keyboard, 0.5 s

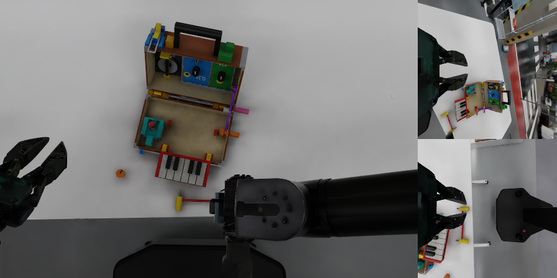R 62 814 -14, 0 100 -2, -100 0 4, 28. L -270 645 101, 20 70 69, 96 0 -28, 25. Camera 843, 2 98 17, 100 -2 0

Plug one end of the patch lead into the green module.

R> f8 s1 l1 x28
